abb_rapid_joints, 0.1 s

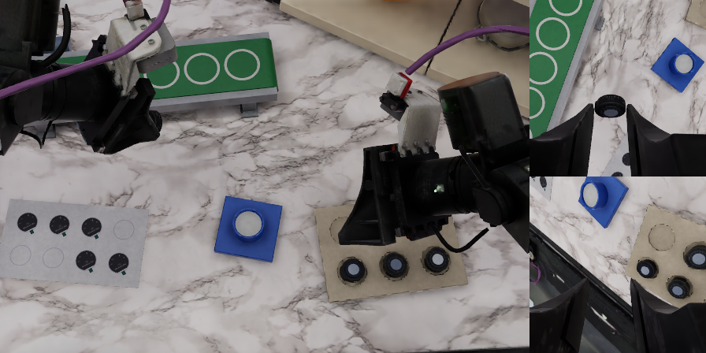R joints 22 84 55 -33 -33 13, 243 -95 117, 15 66 -74, 36 -73 -58, 44. L joints -10 93 69 -32 39 37, 359 154 141, 31 -68 -66, -87 -48 9, 30. Camera 23 18 853, 35 0 -94, 3 -100 1
T_ROB_R: MoveAbsJ [22.2,83.8,54.7,-32.8,-33.0,12.5], vmax, fine, tool0;
T_ROB_R: g_MoveTo 43.5;
T_ROB_L: MoveAbsJ [-9.7,93.2,68.9,-32.2,38.8,36.9], vmax, fine, tool0;
T_ROB_L: g_MoveTo 29.8;

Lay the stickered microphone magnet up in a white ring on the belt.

T_ROB_R: MoveAbsJ [27.7,83.7,55.5,-36.4,-22.0,11.7], vmax, fine, tool0;
T_ROB_R: g_MoveTo 43.8;
T_ROB_L: MoveAbsJ [-7.3,99.9,79.6,-46.7,32.7,41.3], vmax, fine, tool0;
T_ROB_L: g_MoveTo 0.0;
